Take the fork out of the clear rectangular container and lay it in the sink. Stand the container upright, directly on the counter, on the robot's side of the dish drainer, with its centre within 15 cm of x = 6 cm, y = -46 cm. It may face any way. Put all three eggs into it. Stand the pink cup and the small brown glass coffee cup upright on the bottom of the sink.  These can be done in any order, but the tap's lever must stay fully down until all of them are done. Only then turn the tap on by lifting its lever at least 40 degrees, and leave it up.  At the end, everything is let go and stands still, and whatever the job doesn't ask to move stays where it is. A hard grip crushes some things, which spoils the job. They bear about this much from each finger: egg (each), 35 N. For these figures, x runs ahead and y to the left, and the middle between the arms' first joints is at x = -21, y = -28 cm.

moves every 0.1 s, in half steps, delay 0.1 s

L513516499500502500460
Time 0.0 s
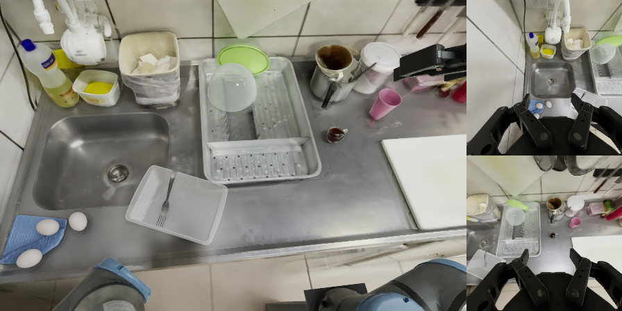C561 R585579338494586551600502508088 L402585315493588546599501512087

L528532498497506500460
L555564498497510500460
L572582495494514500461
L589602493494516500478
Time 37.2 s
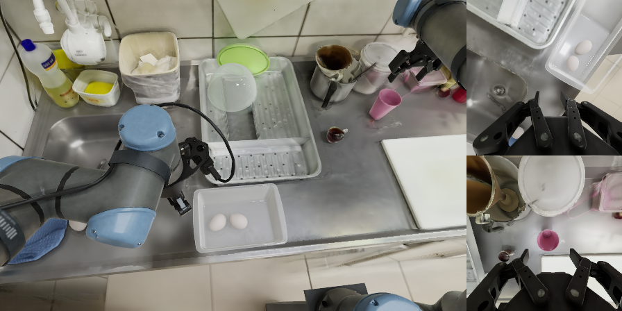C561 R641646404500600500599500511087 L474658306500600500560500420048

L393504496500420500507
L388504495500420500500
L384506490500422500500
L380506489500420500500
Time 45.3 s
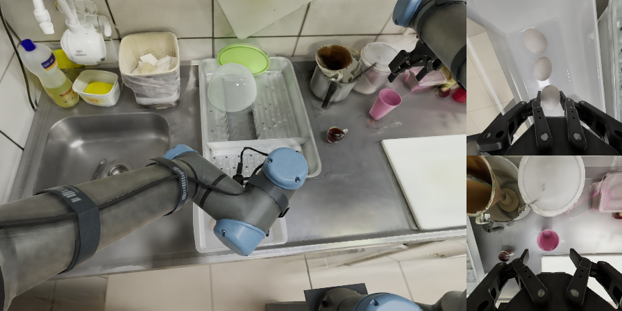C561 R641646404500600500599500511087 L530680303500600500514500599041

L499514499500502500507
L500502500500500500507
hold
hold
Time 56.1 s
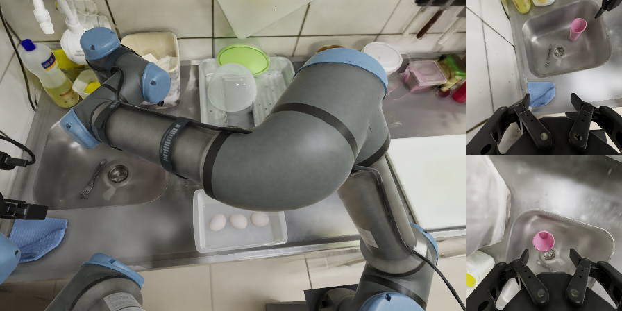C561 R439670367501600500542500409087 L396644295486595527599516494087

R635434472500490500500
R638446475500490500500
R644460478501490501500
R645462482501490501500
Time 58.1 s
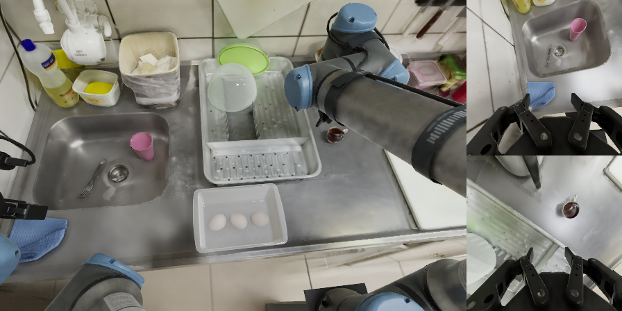C561 R569656373500600500568500427070 L396644295486595527599516494087

R626522506500492500500
R610520504500494500500
R576512503500496500500
R557508502
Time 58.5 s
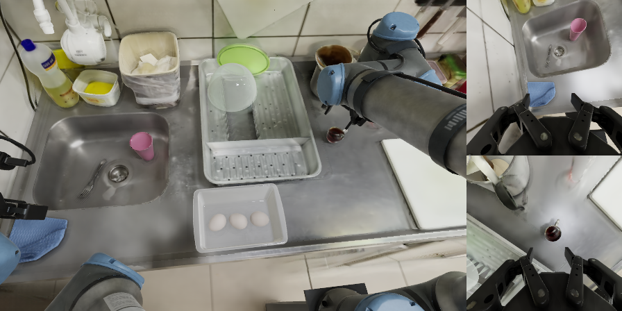C561 R591660374500600500572500430070 L396644295486595527599516494087

R525502504
R513502502
hold
hold
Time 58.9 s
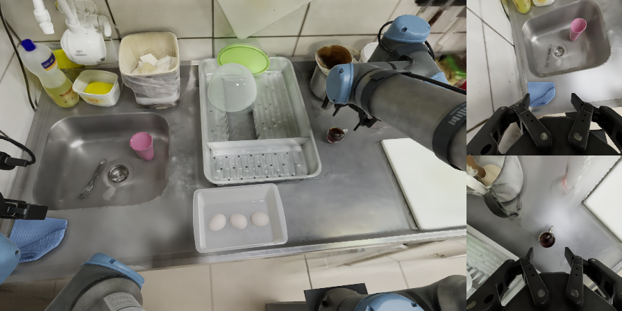C561 R596661374500600499572499431070 L396644295486595527599516494087

hold
R500518503
R501538504
R501568504
R503584503
R501584501
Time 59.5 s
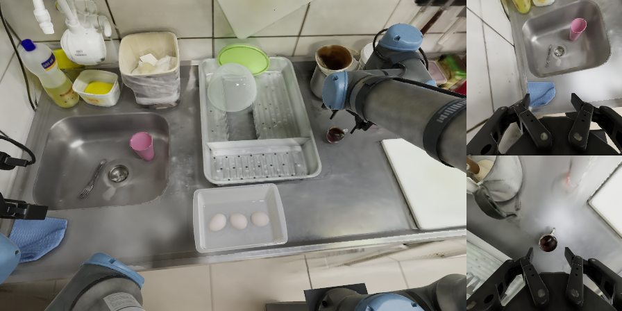C561 R596668375500600500572500431070 L396644295486595527599516494087

R501574499
R501556499
R500546497
R501524499
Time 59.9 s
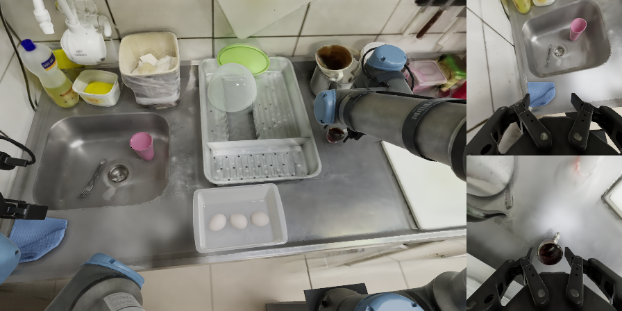C561 R596680375500600500572500431070 L396644295486595527599516494087

R500512497
R500502497500498500460
R500502497500498500460
R500500497500498500460
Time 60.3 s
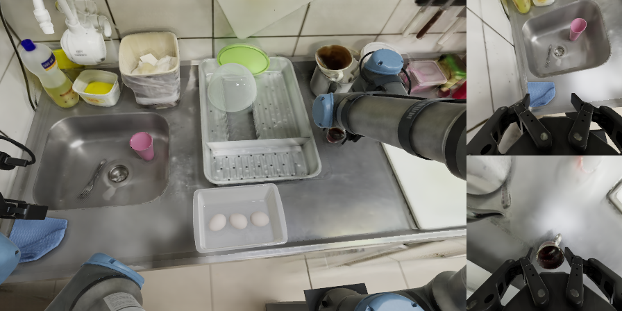C561 R596683375500600500572500431069 L396644295486595527599516494087

R500500500500500500460
R500500500500500500460
R501500499500500500460
R501480499
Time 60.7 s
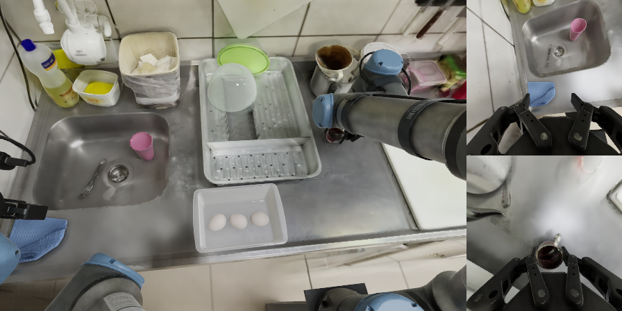C561 R596683375500600500573500431055 L396644295486595527599516494087

R500460497
R500422500
R500398503
R498392504
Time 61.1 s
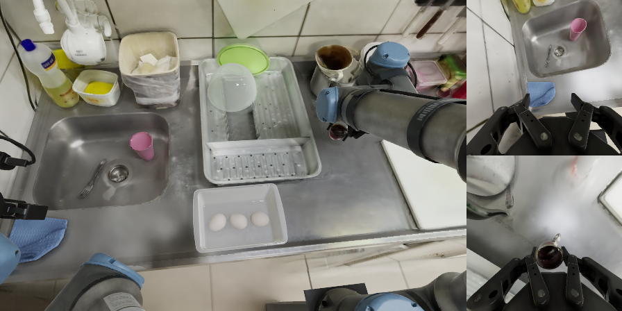C561 R596675375500600499573499431055 L396644295486595527599516494087

R500402503
R500430503
R500446503
R499476501
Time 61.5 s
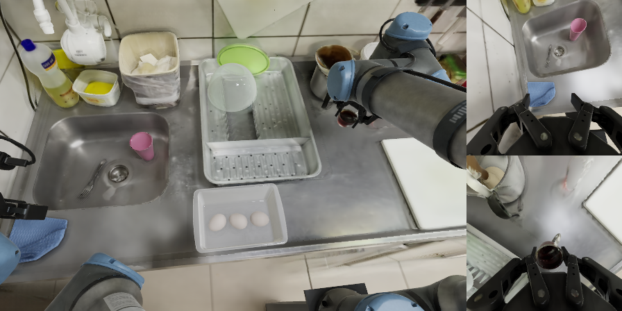C561 R596659375500600500573499431055 L396644295486595527599516494087

R499486501
hold
hold
R477498499500496500490
R453498497500492500490
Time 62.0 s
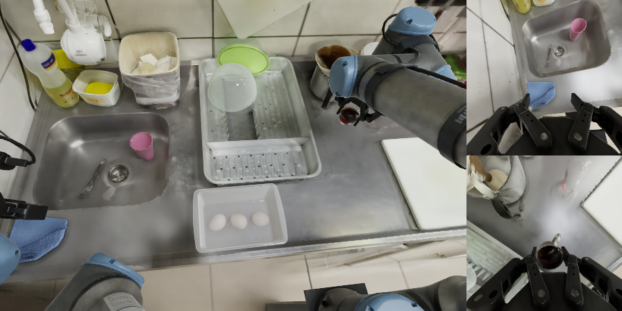C561 R596657375500600500573500431055 L396644295486595527599516494087

R410498491500484500490
R383498486500480500490
R356498481501474501490
R351500481501472501490
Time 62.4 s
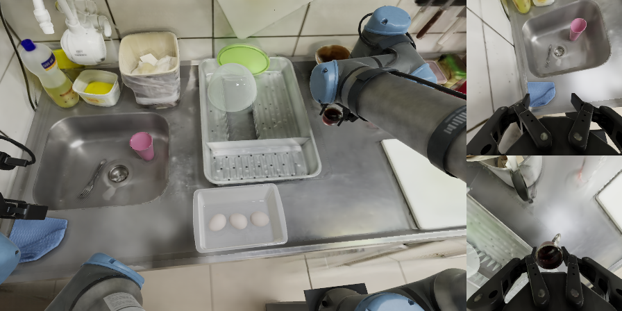C561 R580657373500600500579500439055 L396644295486595527599516494087

R347500477500472500490
R347500474500472500490
R348500467500472500490
R350498465500472500490
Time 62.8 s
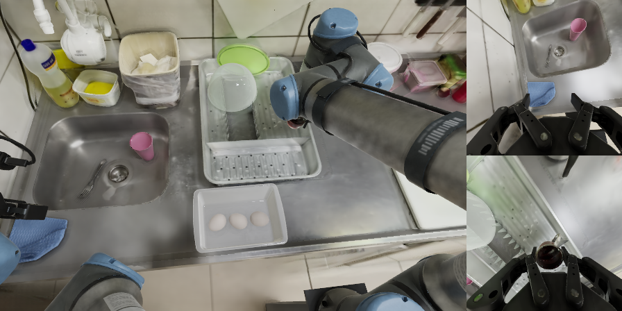C561 R556657370500600500588500452055 L396644295486595527599516494087

R351498461500472500490
R351500461500472500490
R351502458500472500490
R350500460500472500490
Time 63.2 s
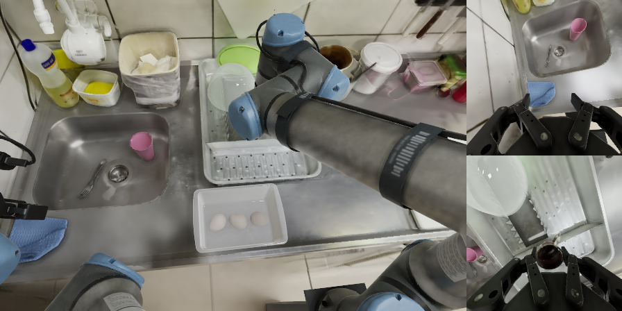C561 R526656362500600500595500470055 L396644295486595527599516494087

R350500457500472500490
R351500458500472500490
R351508458500472500490
R351512461500472500490
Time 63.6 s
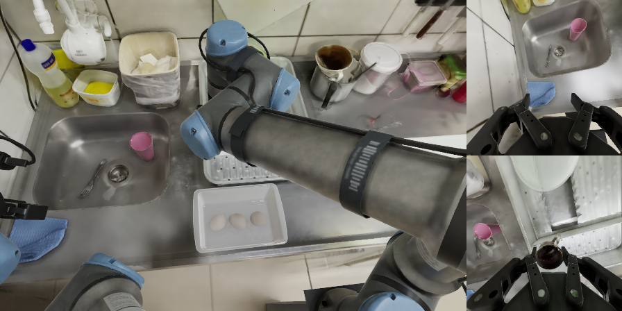C561 R499656354500600500599500487055 L396644295486595527599516494087

R353526465500472500490
R351532470500472500490
R355548477500472500490
R355554480500470500490
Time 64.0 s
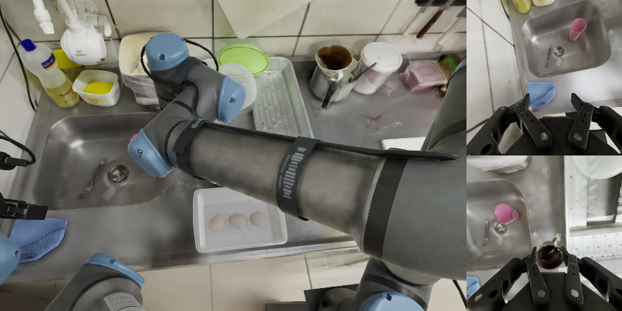C561 R476660349500600500600500502055 L396644295486595527599516494087

R360566483500470500490
R362570484500470500490
R383594486500476500490
R401612488500482500490
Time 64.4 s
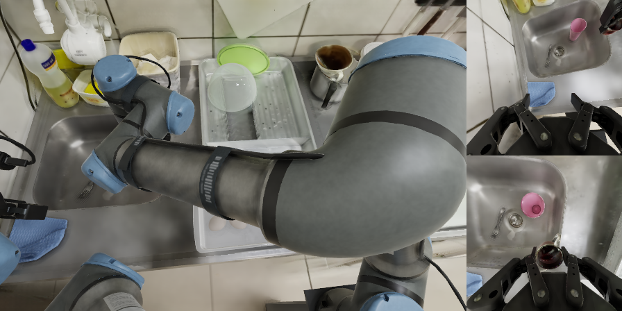C561 R448673345500600500597500523055 L396644295486595527599516494087

R439634491499490499490
R461638496
R484622498
R490602498
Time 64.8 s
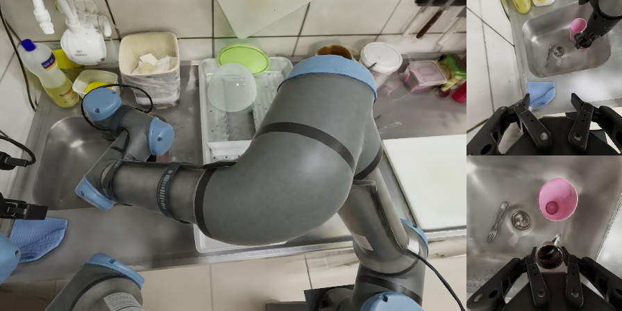C561 R437695344501600500596500529055 L396644295486595527599516494087

R496572498
R499560499
R499544499
R500540497
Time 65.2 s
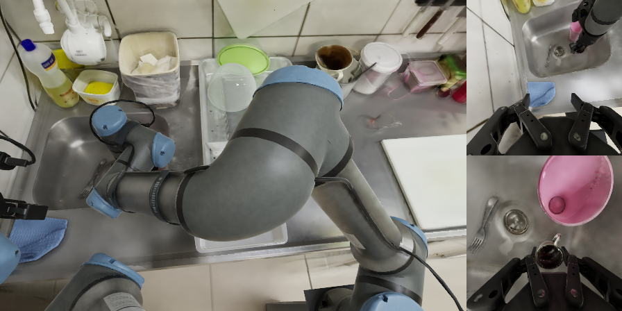C561 R436708344500600500596500529055 L396644295486595527599516494087

R500526497500500500514
R500512497500500500511
R500504500500500500511
R501504499500500500507
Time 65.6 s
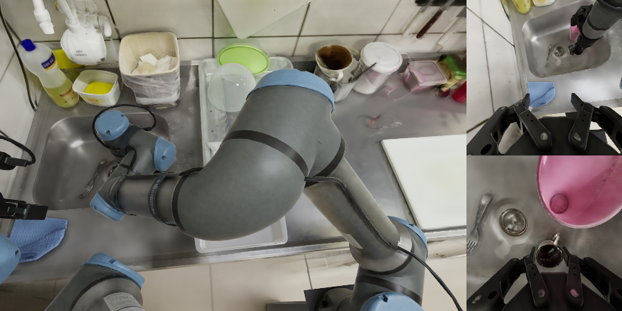C561 R436712344500600500596500529063 L396644295486595527599516494087

hold
hold
hold
R500480500
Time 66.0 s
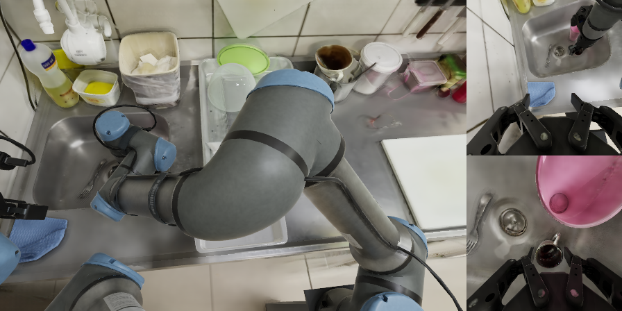C561 R436712344500600500596500529066 L396644295486595527599516494087

R500458500
R500414500
R500384503
R508358512508498506500
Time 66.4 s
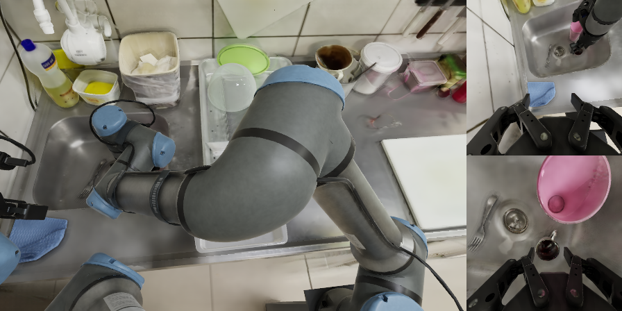C561 R437707344501600500596499529066 L396644295486595527599516494087

R518352522518494511500
R534354534529488517500
R540358540536484521500
R542362551540482523460
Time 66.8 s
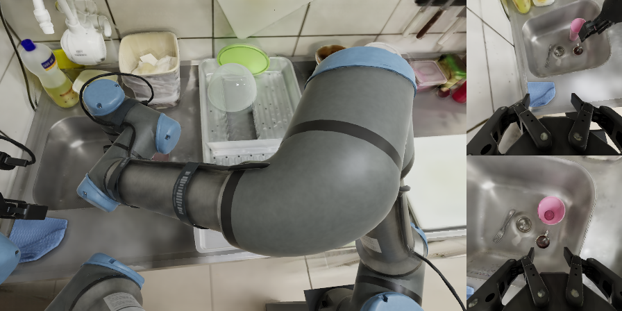C561 R440678348494599511594502533066 L396644295486595527599516494087

R538362561542482524460
R531368575539484521460
R527372582537484522460
R520378591536484521465
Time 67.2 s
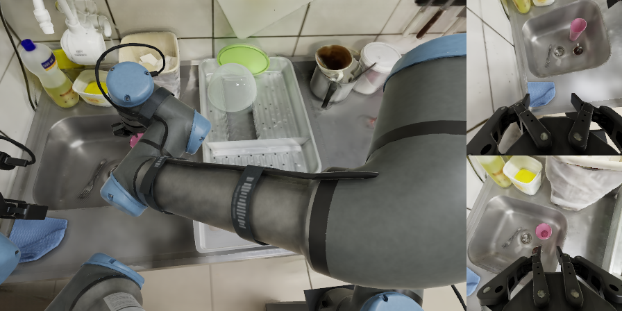C561 R447655359478592534590505544030 L396644295486595527599516494087

R517382594536484521475
R501390606539484521485
R488396613540484523500
R461414619543482523500
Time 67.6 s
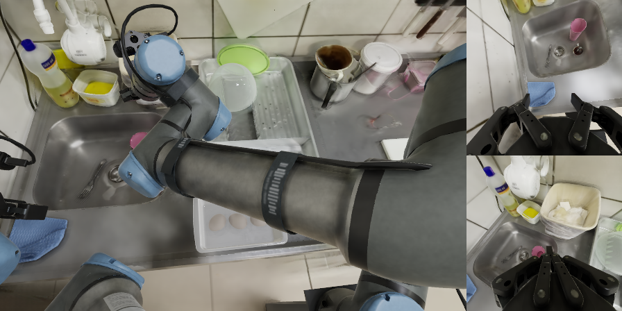C561 R448635376462578550584505554000 L396644295486595527599516494087

R447434616540482523500
R439458601535484520500
R442472587529488517500
R454486559521492511500
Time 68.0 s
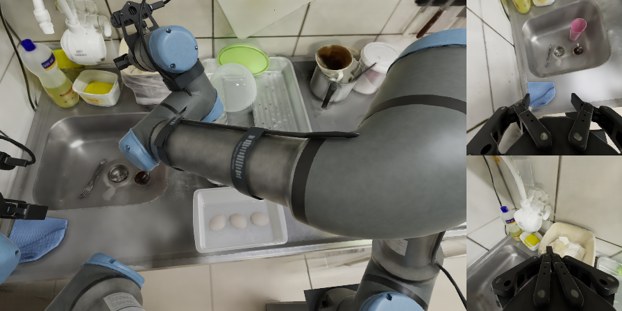C561 R440624394448560561578502563000 L396644295486595527599516494087

R466490543515494508500
R485494519506498503500
R495496510
hold
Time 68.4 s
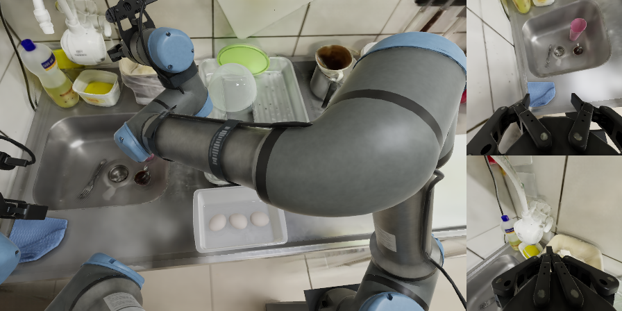C561 R433622403443551565575500566000 L396644295486595527599516494087

R501496501
R500496500
R500496500
R500496500
R501496501
R500496500
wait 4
R487510515
R476522530
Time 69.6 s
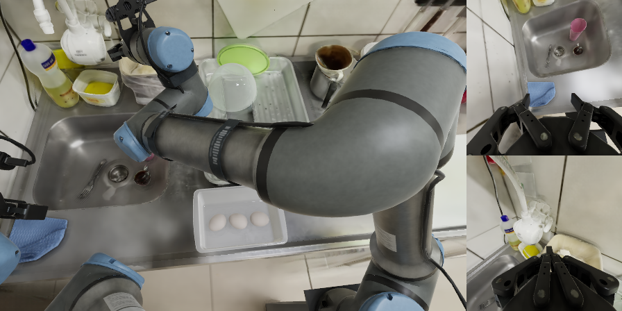C561 R434622403443551565575500566000 L396644295486595527599516494087

R456542552
R448558565
R447556563
R457550554
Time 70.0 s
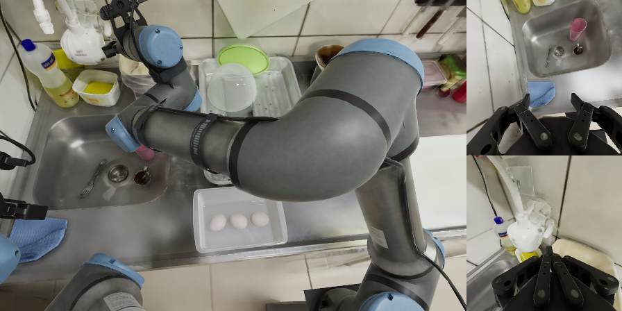C561 R427626410443550565575500566000 L396644295486595527599516494087

R468532536
R474522527
R487496512
R496480504
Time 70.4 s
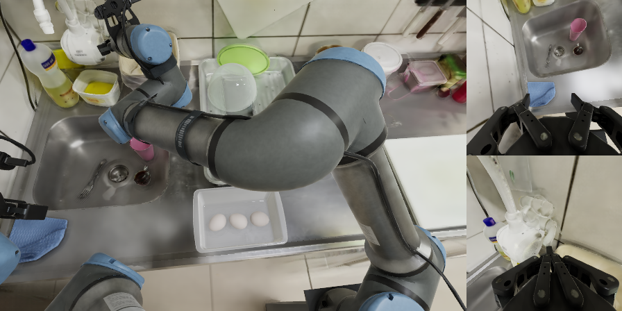C561 R420631418443550565575500566000 L396644295486595527599516494087

R501468499
R500458500
R498458504
R500458508
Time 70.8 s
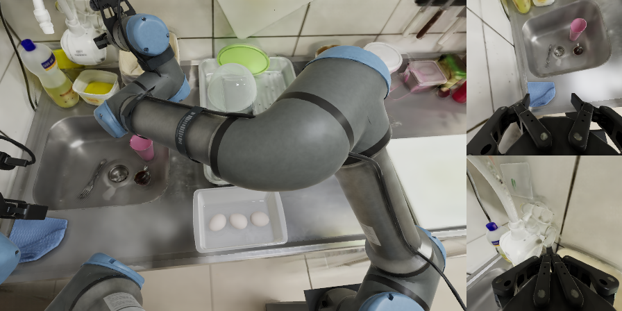C561 R419626419443551565575500566000 L396644295486595527599516494087

R500462514
R501468516
R500482511
R500494503
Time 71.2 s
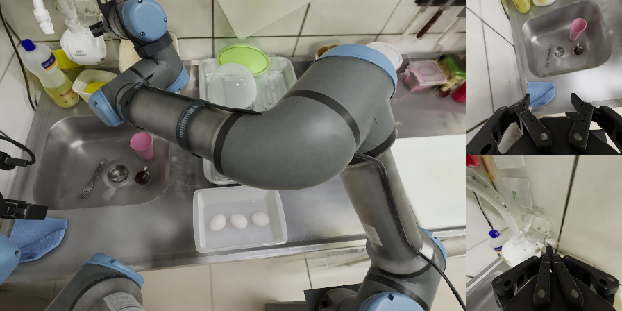C561 R419619421443550565575500566000 L396644295486595527599516494087

hold
hold
R513498485500496500500
R526492470499494499500
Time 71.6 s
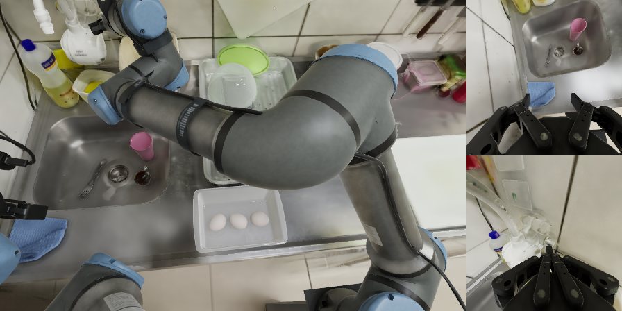C561 R419619421443550565575500566000 L396644295486595527599516494087

R557486444497488497540
R576484429495486494540
R596490415495484494540
R602494413495484494540
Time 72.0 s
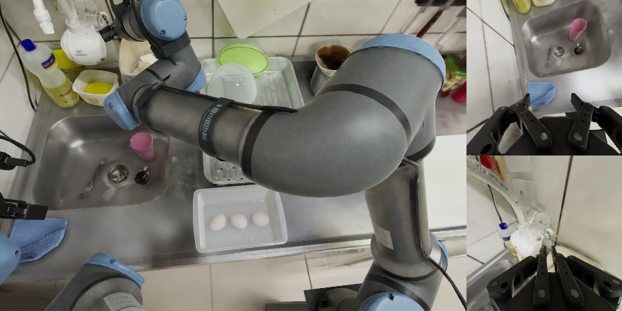C561 R429616411439553559570500571019 L396644295486595527599516494087

R593500424495486494540
R580498433495486494540
R554500455497492497537
R541502467497494497525
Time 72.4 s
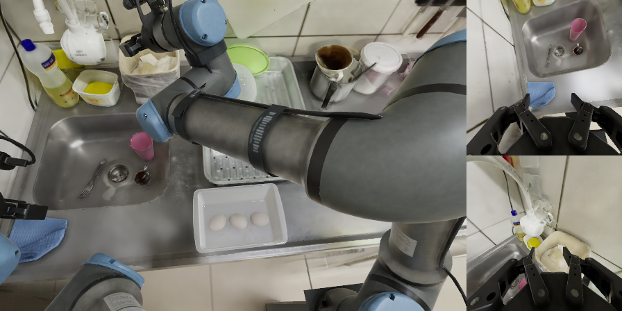C561 R445615398436557552564500577069 L396644295486595527599516494087

R519502485499498499512
R510502493
R501504499
R500504500
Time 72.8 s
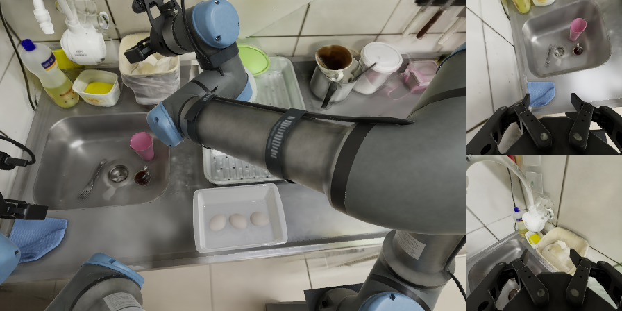C561 R449615395436558551562500578087 L396644295486595527599516494087

R500504500
hold
hold
hold
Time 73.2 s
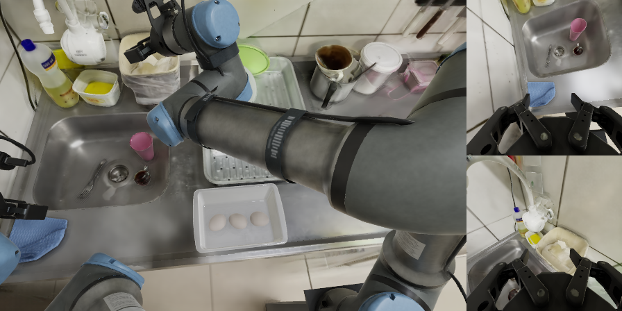C561 R449615395436558551562500578087 L396644295486595527599516494087

hold
hold
hold
hold
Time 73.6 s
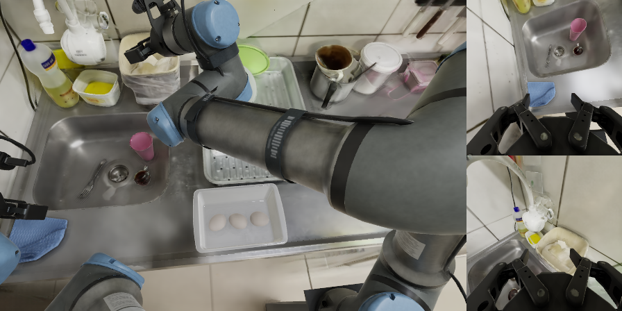C561 R449616395436558551562500578087 L396644295486595527599516494087

hold
hold
hold
hold
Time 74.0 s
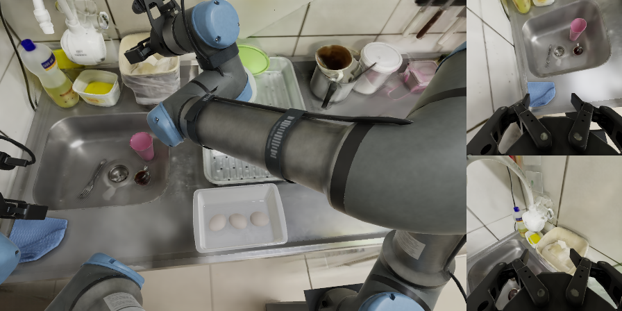C561 R449616395436558551562500578087 L396644295486595527599516494087

done
